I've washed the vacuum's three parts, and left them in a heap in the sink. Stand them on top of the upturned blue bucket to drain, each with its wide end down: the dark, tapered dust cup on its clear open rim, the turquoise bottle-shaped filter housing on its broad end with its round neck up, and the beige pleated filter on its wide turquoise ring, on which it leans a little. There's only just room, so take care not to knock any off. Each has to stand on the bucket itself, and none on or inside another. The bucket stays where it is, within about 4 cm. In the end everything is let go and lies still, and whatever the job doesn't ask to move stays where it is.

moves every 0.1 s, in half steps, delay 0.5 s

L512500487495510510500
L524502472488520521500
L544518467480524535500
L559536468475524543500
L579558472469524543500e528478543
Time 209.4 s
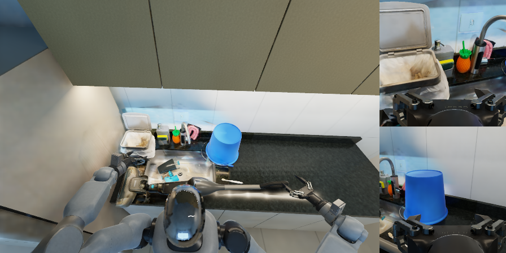C548 R643716346461528588591499541103e613726222 L420717389526557578595500468104e412626253

L587572475465524540500e512480568
L598576482463528534500
L597580487461528533500
L590582489460532531500e537486644
L583580489461534527500e523502649
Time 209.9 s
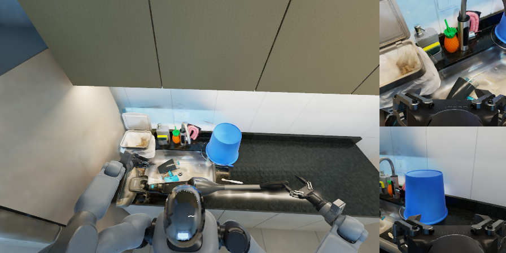C548 R643716346461528588591499541103e613726222 L432724382519578560584519449104e423621260

L566562495469528515500
L550548497477522513500
L523524500487510507500
L508506504e497504516
L497498503e488502502
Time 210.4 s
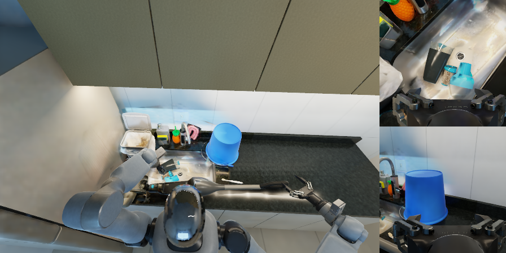C548 R643716346461528588591499541103e613726222 L456745376505597524560517422104e431617285

hold
hold
hold
L517524511495506493485
L533548520488510485485
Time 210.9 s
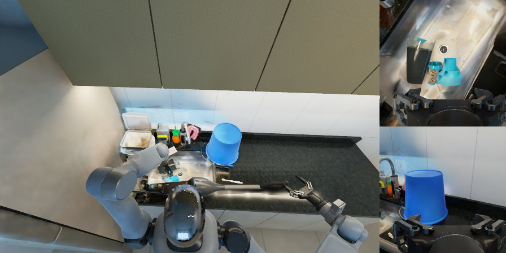C548 R643716346461528588591499541103e613726222 L462752376501599513552511415104e435618302

L544564527481514490487
L551566535480518497494
L539586533491508503500e523554606
L520604525501494508500e520554593
L510608503501490508500
L506602500500490506500
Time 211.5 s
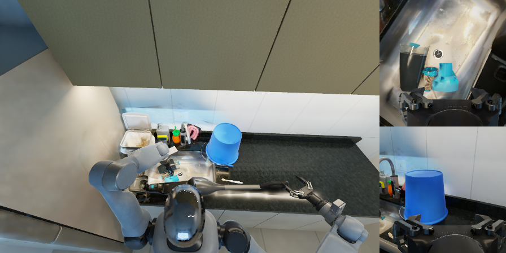C548 R643716346461528588591499541103e613726222 L467760378508600505547501412089e434623313

L503578501499492504500e497550558
L501558502499494504500e481544547
L505528502
L506508498
hold
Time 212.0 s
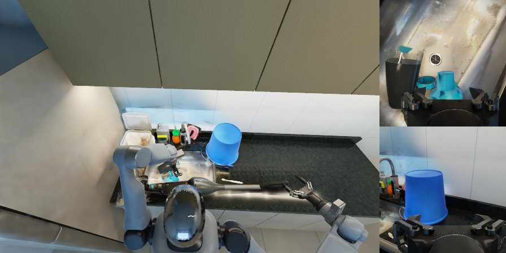C548 R643716346461528588591499541103e613726222 L473784384503600503548501412087e439635335

hold
hold
hold
L500512500
L500526500
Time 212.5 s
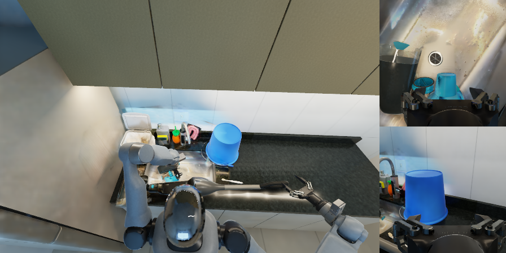C548 R643716346461528588591499541103e613726222 L473792384501600503551502414086e438643343

L500552500e485540535
L498568501e481556547
L501548497
L504544499
L502554506
L499556498e484550531
L497544499e475544526
L502522499502500499460
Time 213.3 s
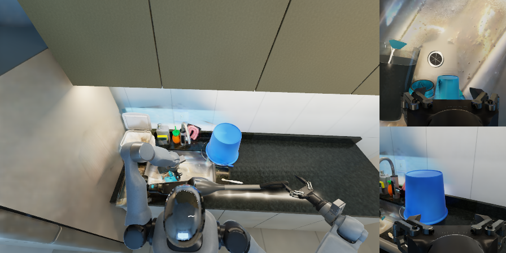C548 R643716346461528588591499541103e613726222 L473803384501600502551502414086e436650350

L501508497502500499460
L501502497500500500460
L501500497498500501460
L501500497500500500460
L502500499500502500460
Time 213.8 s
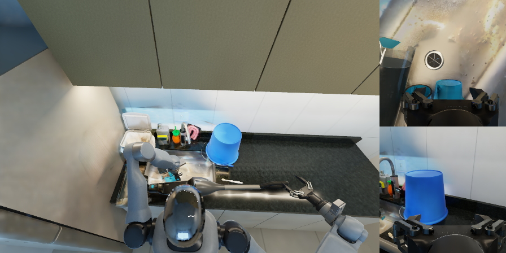C548 R643716346461528588591499541103e613726222 L473813385501600504551503414076e435658355

L501502496498502501460
L503490501
L504480505
L511450513
L515428514
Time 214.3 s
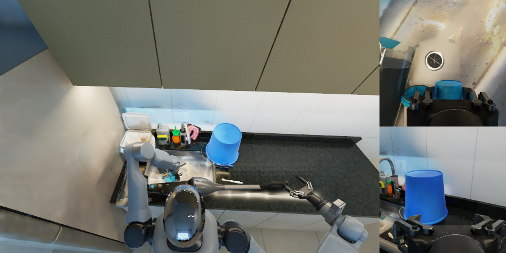C548 R643716346461528588591499541103e613726222 L473813385501600504551503414053e434658355

L522410520
L521404518
L517414519
L516428520
L508462510e517472477
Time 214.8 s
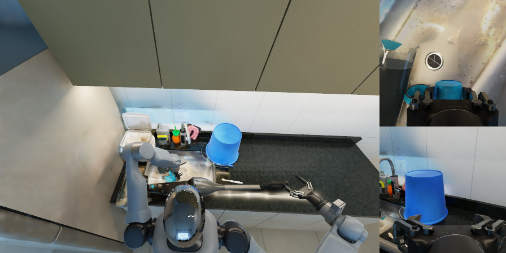C548 R643716346461528588591499541103e613726222 L475804386500600503551502414053e434654352

L503486508e517484488
L496500501
hold
hold
hold
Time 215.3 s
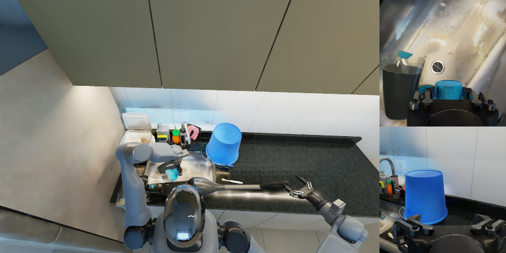C548 R643716346461528588591499541103e613726222 L479786390501600503550502414053e434644344

L507492502505502496490
L518484502510504492490
L540464499520508484490
L561450497528514477490
L576434494537518472490
L583428494540520469490
L587426488540522469490
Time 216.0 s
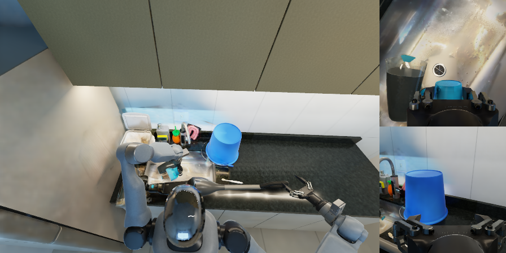C548 R643716346461528588591499541103e613726222 L480784391503600507549505413053e434640341

L586428491540522469490e443502482
L585426495534522471490e450510492
L585426499527522473490
L584418517519522481490
L582412528510520488490
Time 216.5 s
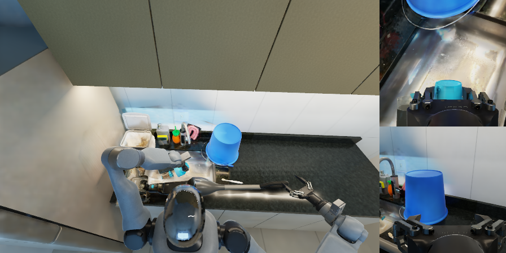C548 R643716346461528588591499541103e613726222 L500766393531587538540524411053e425635332

L581400550504520492490
L578398557495520498490
L568388571496514495490
L562382578499512492490e513510519
L544382576499506485490e499516522
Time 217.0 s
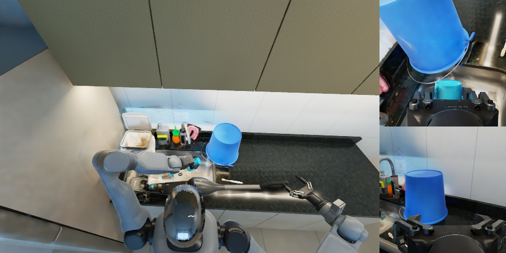C548 R643716346461528588591499541103e613726222 L522746395556569545528535411053e419635330

L534378577501498480490
L522378575504494475490
L517378572506490470490
L522396573505488466490
L536410572504488464490
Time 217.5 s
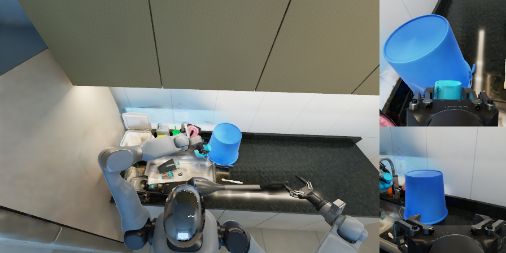C548 R643716346461528588591499541103e613726222 L539721409565568533517530406053e422635331

L555440570503486461490
L571456568504486458490
L592490563502488457490
L606504564500486453490
L601516557497486456490
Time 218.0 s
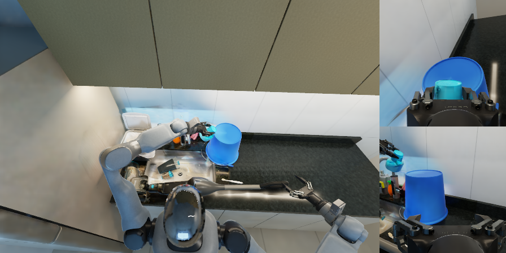C548 R643716346461528588591499541103e613726222 L545693427578547541532526409053e422640337

L590516551497488461490e565596570
L566508542499490468490e549586553
L548506534500494477490
L522500520500496487490
L505496509
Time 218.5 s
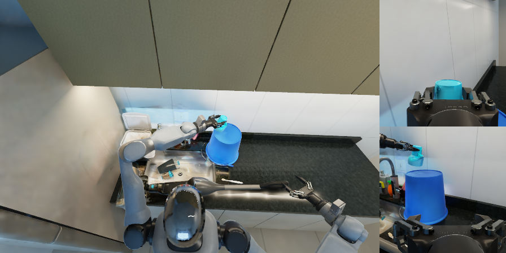C548 R643716346461528588591499541103e613726222 L569688443584513553552511415053e432654351

L497492503
L499496503
L498496501
L498496501
hold
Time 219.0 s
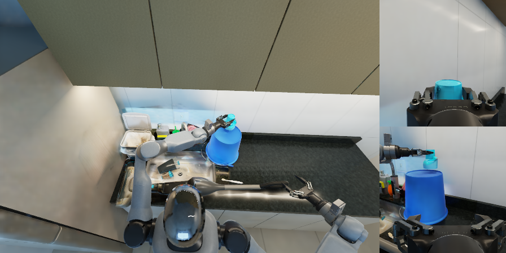C548 R643716346461528588591499541103e613726222 L579690450582500557557501418053e442668360

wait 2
L501510497503500501490
L504518494504500501490
L504520494
L506522494e493528511
L503518497e490532512
L499520498500500500490
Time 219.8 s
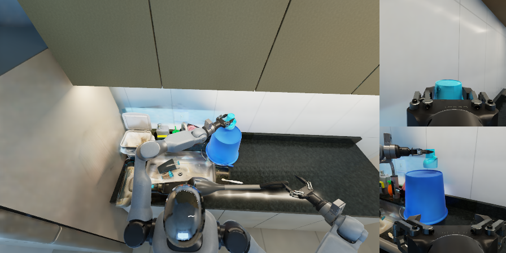C548 R643716346461528588591499541103e613726222 L579689450582498557557501418053e442669361

L501512497
L503510497
L502514499e494526508
L502520499e491532512
L498514501
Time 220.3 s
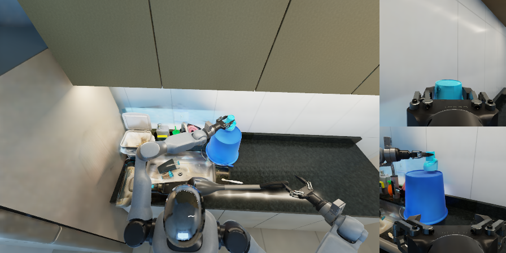C548 R643716346461528588591499541103e613726222 L580694449582498557557503418053e441673362

L500504500
L502500499500500500522
L502500499502500499522
L502502499502500499518
L502506499501500502506
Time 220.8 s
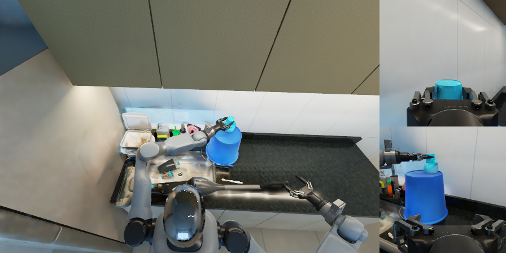C548 R643716346461528588591499541103e613726222 L580696449582498557557503418053e440676364

hold
hold
hold
hold
hold
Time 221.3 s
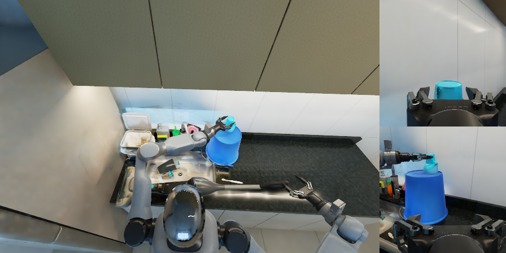C548 R643716346461528588591499541103e613726222 L580696449582497557557503418073e440677364

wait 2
L486500490
L472500480
L449502463501502502500
L434506447501502504500
L430518440507506521500
L439530435513512536500e427450462
L436530440520512544500e437440455
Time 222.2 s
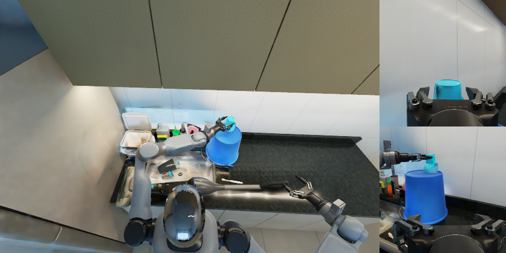C548 R643716346461528588591499541103e613726222 L577696448582497558558504419073e436675362

L437534442522514550500
L439536441523514551500
L436532446523512551500
L436536444523514551500
L436532444522514550500
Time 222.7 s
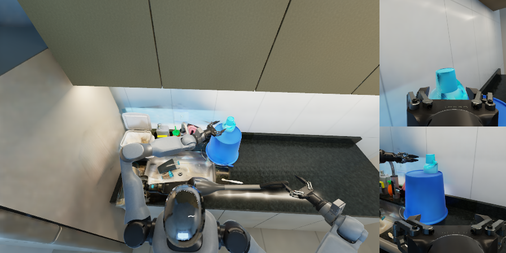C548 R643716346461528588591499541103e613726222 L560701435584510554550525417073e420664355

L433532450522514550500
L437532448522516550500e503434431
L437532455523518547500e508440433
L438532456523520547500
L438532463521522546492
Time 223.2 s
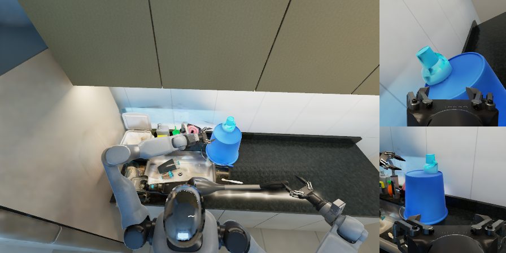C548 R643716346461528588591499541103e613726222 L543710422578539549519560422073e413647340

L440528464521526546492
L442528470521528546489
L443526471520530544493
L444528473517532543491
L443530478517532543494
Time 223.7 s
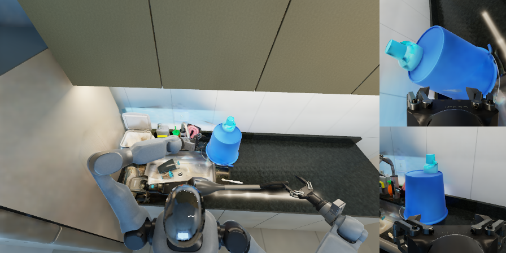C548 R643716346461528588591499541103e613726222 L527718411565560546475574438071e413634325

L442534480517532541493
L441538478515534541495
L439544479513534542495
L440546481513534542500
L438552482512536540500e497502503
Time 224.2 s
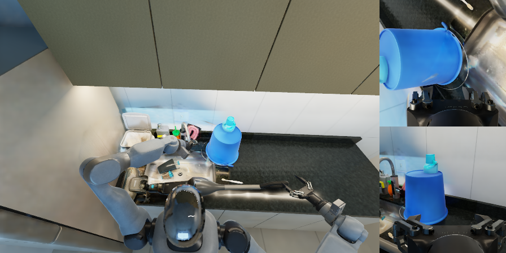C548 R643716346461528588591499541103e613726222 L512726404549576543431564466057e416627315

L440556481512538540500e491506510
L440562481510536539500
L440566481508538540500
L436572480503538539500
L435576479503538537500e488518532
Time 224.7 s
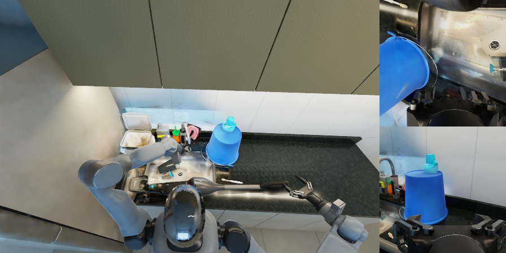C548 R643716346461528588591499541103e613726222 L496736400531586541406534501051e420625312

L434582477499542534500e476526540
L437590472494544530500
L431596474489544529500
L430600472487544528500
L429606472483544525500
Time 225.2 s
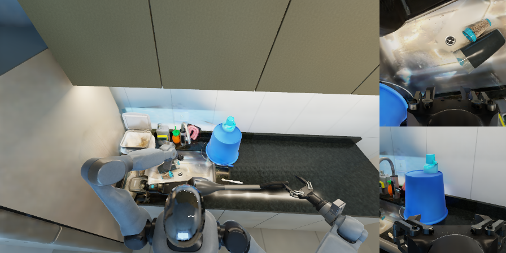C548 R643716346461528588591499541103e613726222 L478752397513590541407496537050e420627316

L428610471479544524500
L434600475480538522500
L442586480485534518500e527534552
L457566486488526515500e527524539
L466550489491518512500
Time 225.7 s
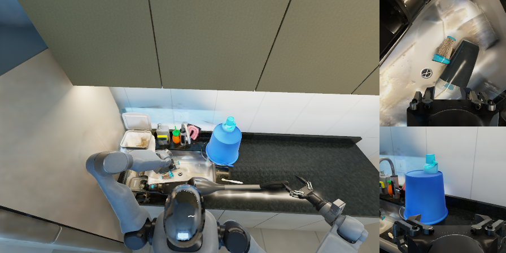C548 R643716346461528588591499541103e613726222 L461776392504595530436479574050e417635328

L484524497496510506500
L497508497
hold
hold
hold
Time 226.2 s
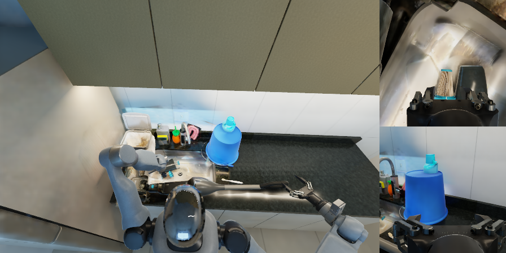C548 R643716346461528588591499541103e613726222 L447796387495598518464481591050e420642339

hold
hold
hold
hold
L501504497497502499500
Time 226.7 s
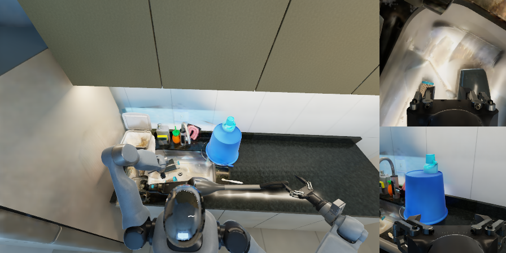C548 R643716346461528588591499541103e613726222 L446797387494598518465481592050e421644341

L503506497495502498500
L507512495490508497500
L511516494485512495500
L514522493481514494508
L516526492479516495508
L518530491476518494511e497540533
L521530493476518492507e495546534
L518534496481514494507
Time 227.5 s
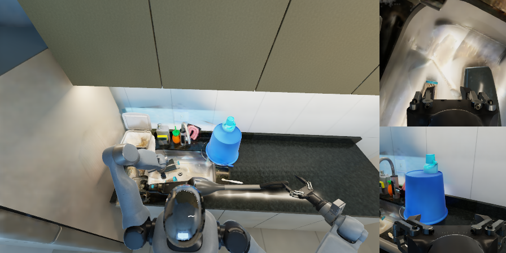C548 R643716346461528588591499541103e613726222 L448799385498599510470490595050e421646343

L514540497486512497500
L509546495492506496500
L503550497e487546522
L500542494e483540517
L500534494
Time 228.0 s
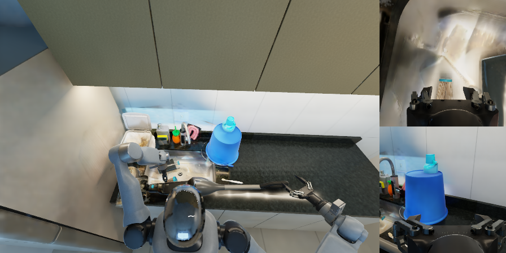C548 R643716346461528588591499541103e613726222 L453807381503599489485511598064e421655350

L500518500500500500460
L500506500500500500460
L500500500500500500460
L500500500500502500464
L500500500500502500467
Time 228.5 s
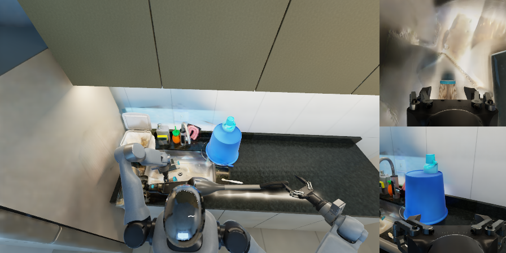C548 R643716346461528588591499541103e613726222 L454818379504599485488515598066e422664356

L499500498500500500467
L499500498500500500467
L500490500
L500480500
L500450500
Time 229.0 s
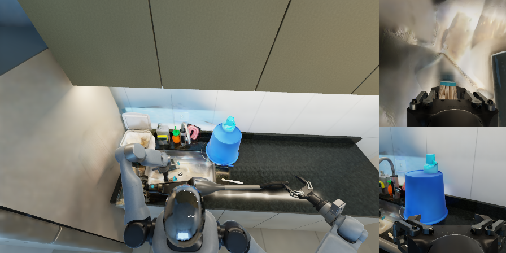C548 R643716346461528588591499541103e613726222 L454819380504599485488515598034e422665356

L500426500e480452467
L499410503e480440456
L501404502
L499416503
L497432503
L496464501
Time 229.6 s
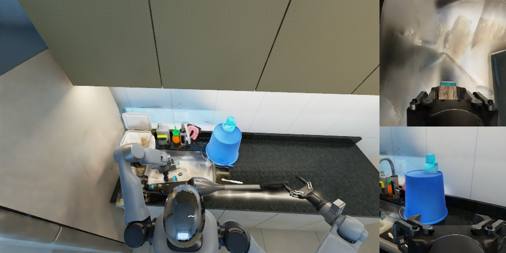C548 R643716346461528588591499541103e613726222 L454810379504599485488515598034e421659352

L499488503
hold
hold
hold
L510492503499496496490
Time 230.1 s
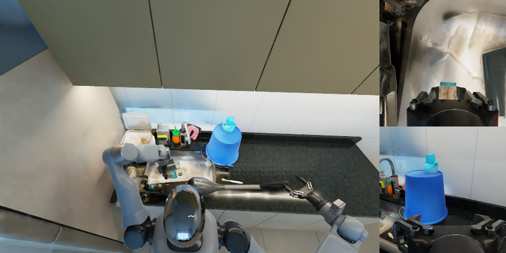C548 R643716346461528588591499541103e613726222 L455791380504599486488515598034e418648344

L522486507497490492490
L553470524494480483490
L578456534491472476490
L598444548489464470490
L607438551487460464490e507506508
L610436552489458464490e513502506
L602438548488458466490
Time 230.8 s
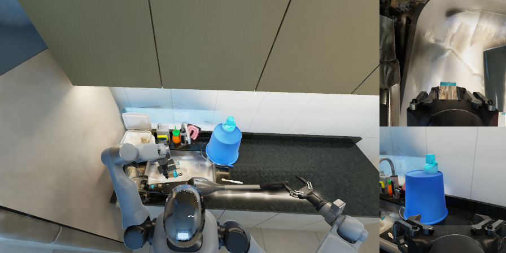C548 R643716346461528588591499541103e613726222 L460788380511598482482520596034e417648343

L600434536485460465490
L596432531483462464490e501502502
L591428523481464464490e508494499
L584430515479464465490
L578426504478464463490
